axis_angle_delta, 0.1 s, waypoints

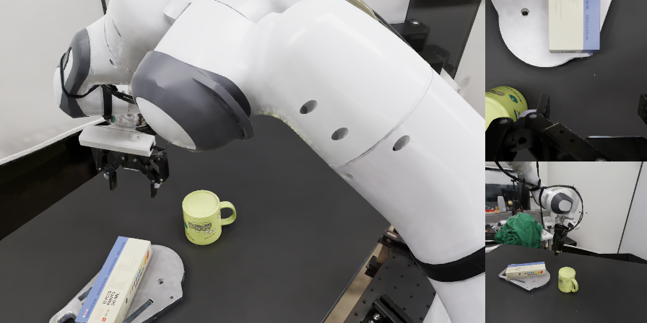R 658 -64 144, -8 25 -96, 91 42 3, 88. Camera 58 344 851, 45 -59 -67, -80 -60 0

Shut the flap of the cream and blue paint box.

position: -1.5 0.1 0.6; rotation: -0.44 0.86 0.27 2.2; gripper: 8.8
